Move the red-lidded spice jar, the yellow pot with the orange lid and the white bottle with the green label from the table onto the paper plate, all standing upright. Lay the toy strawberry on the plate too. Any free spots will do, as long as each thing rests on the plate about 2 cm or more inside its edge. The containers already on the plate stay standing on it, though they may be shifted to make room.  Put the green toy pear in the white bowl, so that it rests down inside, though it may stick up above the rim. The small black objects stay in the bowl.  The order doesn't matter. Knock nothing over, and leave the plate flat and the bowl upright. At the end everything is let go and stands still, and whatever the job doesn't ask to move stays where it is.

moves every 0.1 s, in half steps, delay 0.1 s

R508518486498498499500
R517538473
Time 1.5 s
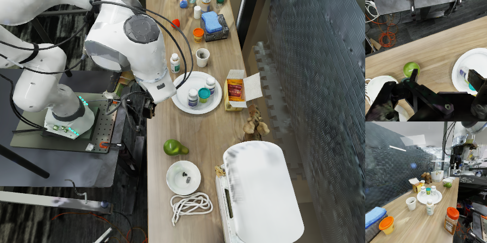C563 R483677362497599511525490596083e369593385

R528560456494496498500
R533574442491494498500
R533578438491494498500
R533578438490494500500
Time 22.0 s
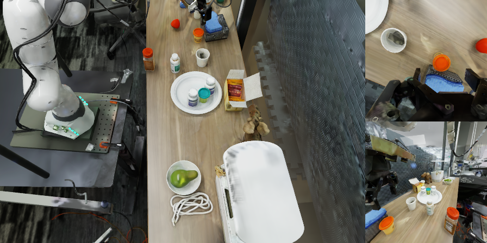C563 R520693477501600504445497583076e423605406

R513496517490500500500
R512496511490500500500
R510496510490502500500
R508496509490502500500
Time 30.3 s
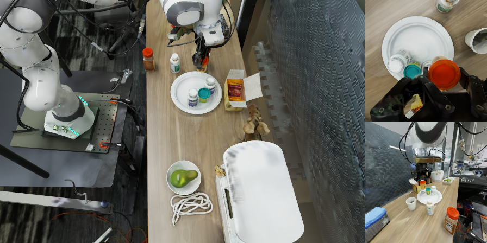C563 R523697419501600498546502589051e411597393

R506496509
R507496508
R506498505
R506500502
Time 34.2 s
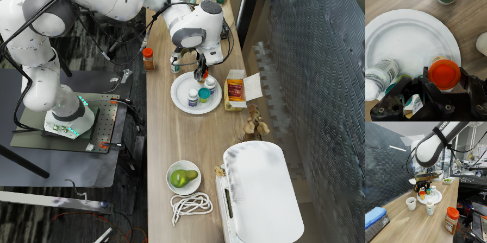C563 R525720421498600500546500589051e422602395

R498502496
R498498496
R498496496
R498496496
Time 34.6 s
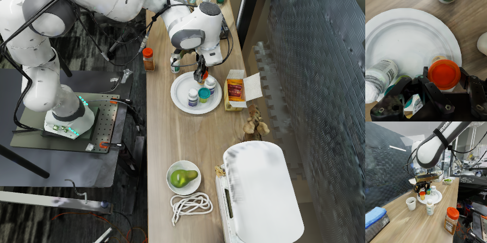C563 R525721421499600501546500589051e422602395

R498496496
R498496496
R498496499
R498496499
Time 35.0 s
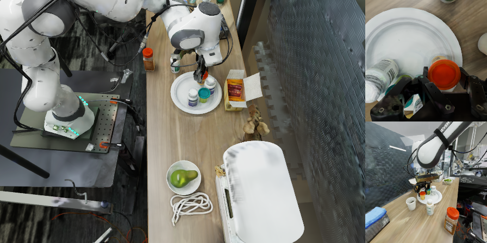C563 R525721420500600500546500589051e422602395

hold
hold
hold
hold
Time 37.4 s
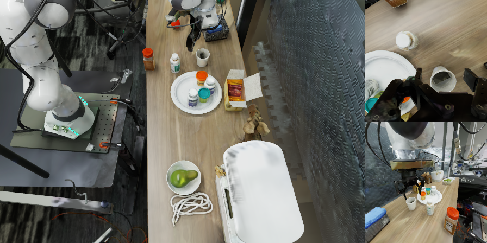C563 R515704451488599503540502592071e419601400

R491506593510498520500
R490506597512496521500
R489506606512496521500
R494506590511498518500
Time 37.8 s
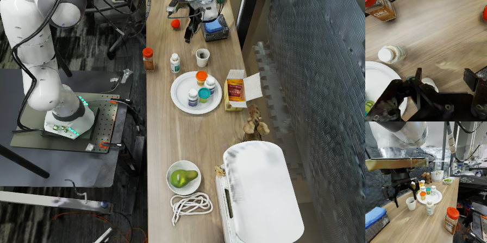C563 R512704463482598505537502593071e423604404

R491508593510498520500
R488510598512498521500
R483510607512498524500
R488508591510498520500
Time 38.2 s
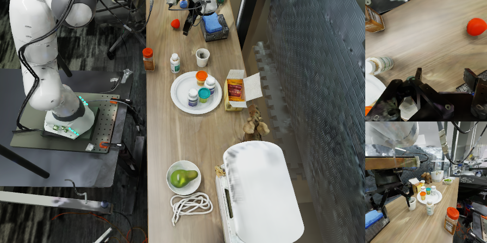C563 R509704474476597507535502594071e427608408

R487512592510498520500
R484516595512498521500
R483516601512498521500
R486516587510498520500
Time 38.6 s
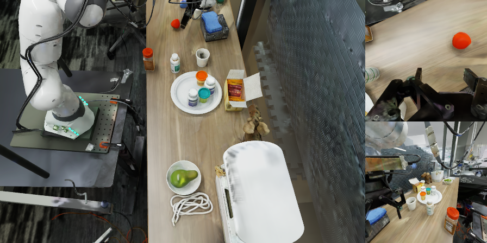C563 R505705486470595508533502594071e431612412

R487522575511498518500
R488526563510500517500
R487526555510500517500
R487524548508500516500
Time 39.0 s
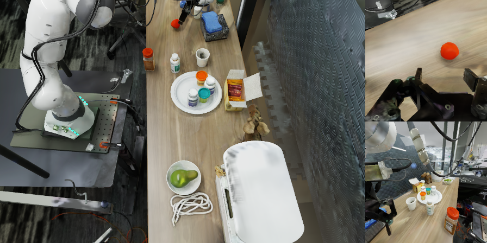C563 R503709495466594509531502595071e434617416

R488518543509500514500
R492514538509502514500
R491512536508502513500
R492510534508502513500
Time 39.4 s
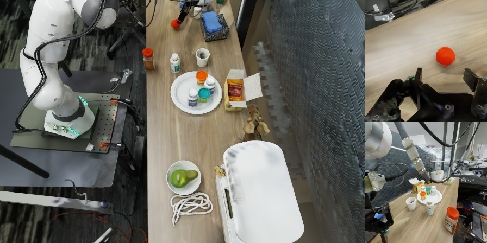C563 R501712498464593509530502595071e436619418

R492510534508502513500
R492512534508502513500
R493508530509502512500
R497506525509502512500
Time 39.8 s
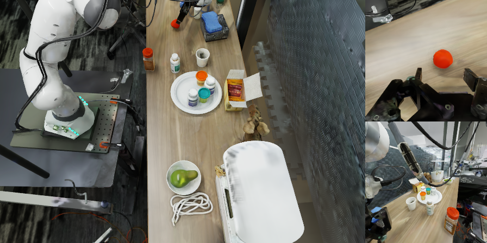C563 R500713501463592510530502595071e436620419

R499502522507502510500
R500500520507502510500
R500500520507502510500
R499502519507502510500
R501502516506502509500
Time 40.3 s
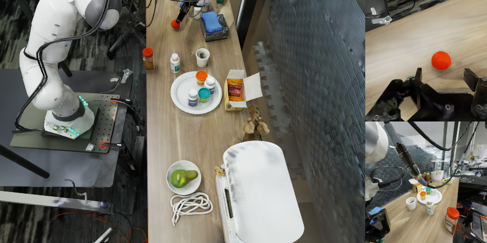C563 R499713502461592511530502595071e437621419

R503502510505500506500
R502500504
hold
R500496497
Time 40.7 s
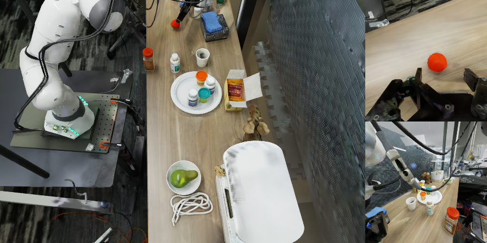C563 R499714504458590513531501595071e439623420

R498496496
R497498498
hold
R497500498
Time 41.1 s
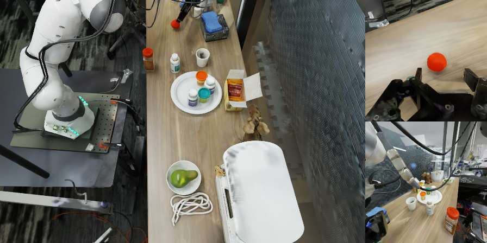C563 R500714504458590513531500595071e439624420

R498500496
R498500496
R498500496
R490520497
R480538500
R473556503
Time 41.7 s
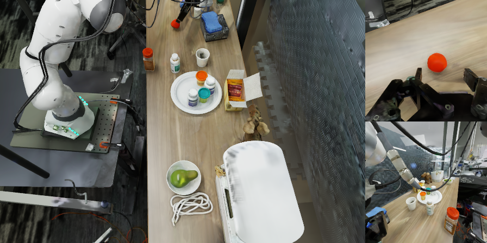C563 R499714504457590513530500595071e439624420

R471566509
R473564513
R478556513
R486538512
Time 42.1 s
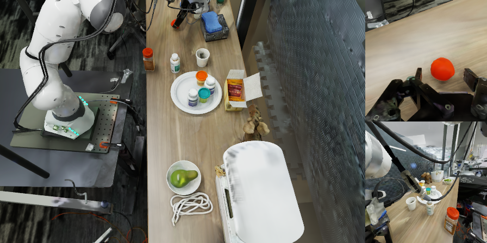C563 R495723504456589512530501595071e439624420

R494522511
R503512510
R506508509
R506506509502502494460
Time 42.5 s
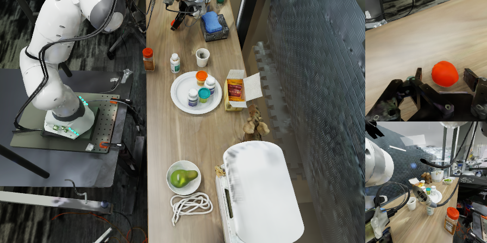C563 R493726504456589512530501595071e439624420

R502506507501502496460
R499506504500502497460
R499502502498500499460
R500500497498500499460
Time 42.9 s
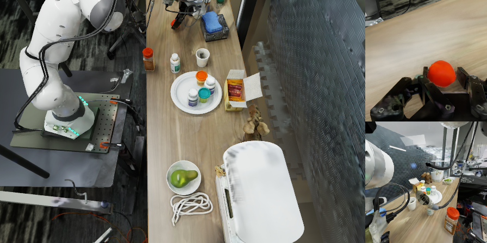C563 R493727505458590513530500595047e439624421

R502498497498502499460
R504478495498502499463
R501456496498502499463
R500418490500500500463
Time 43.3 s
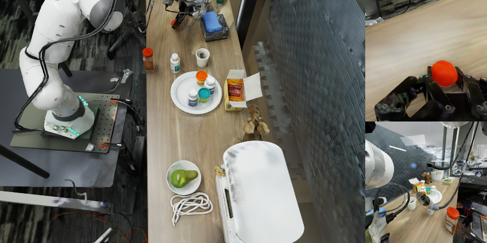C563 R494726505459590513530500595038e438623421

R497388483
R499364457
R503354435498496503490
R506380418496494505490
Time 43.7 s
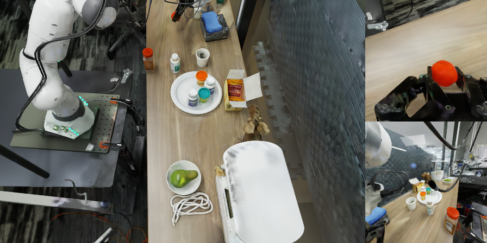C563 R494712503460591514530499595038e435618418

R508408409496492505490
R507436406498490506490
R502464427498490506490
R501480421499490504490
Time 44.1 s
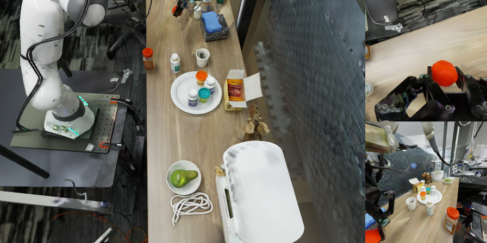C563 R497697492460591512528499596038e431612412

R500486413499488504490
R501486401498486503490
R498486414498488503490
R499488410496488502490
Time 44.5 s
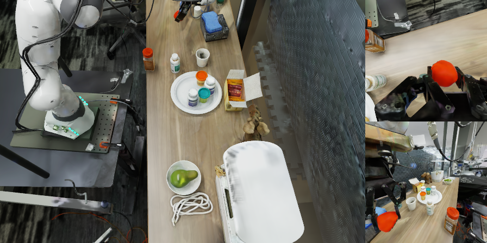C563 R499695481459590512524498597038e429610409

R498492404496488502490
R501496394496486502490
R499496410494488501490
R502496407494486501490
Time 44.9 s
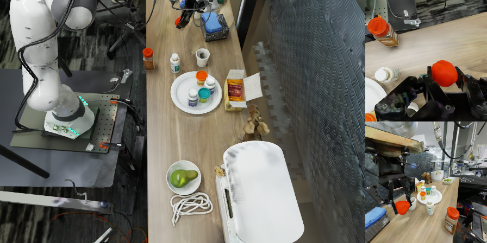C563 R500695470458590511520497598038e427607405

R500496403494484501490
R502496392494484501490
R502494410493486502490
R502494407493486502490
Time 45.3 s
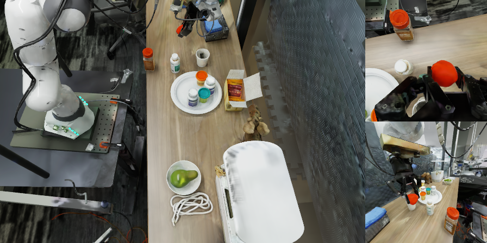C563 R502695458457590509516497599038e426605402

R503496405493486500490
R503496395493484500490
R501496411494486501490
R500496408494488501490
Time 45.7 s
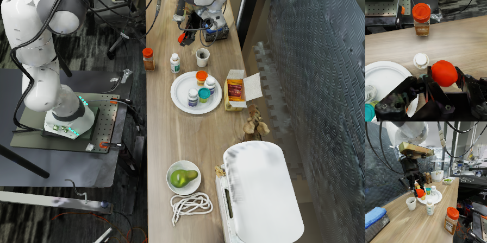C563 R504695446457590507511498599038e425604399

R503500405493486502490
R504502394493486502490
R501502414493488502490
R501510414493488502490
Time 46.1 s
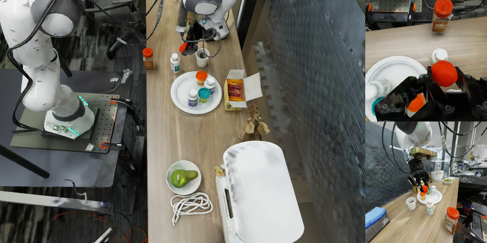C563 R505696434457590505507498600038e424603396

R502520412493488502490
R504528404494488501490
R504522424494490501490
R505544449496492499490
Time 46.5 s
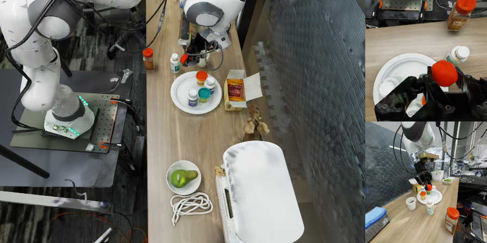C563 R506698424456590504504498600038e424603394

R504564471494492498490
R503574485494492498490
R504582488494494498490
R507580490494494498490
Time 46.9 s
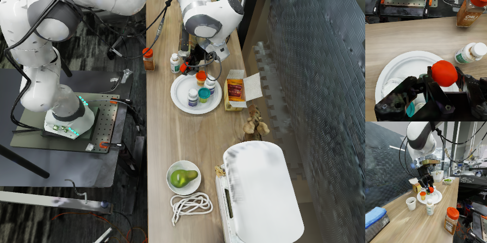C563 R505707419456590504504498600038e425604393

R510572490493494500490
R510560490494492501490
R512550491496492499490
R512540491496492499490
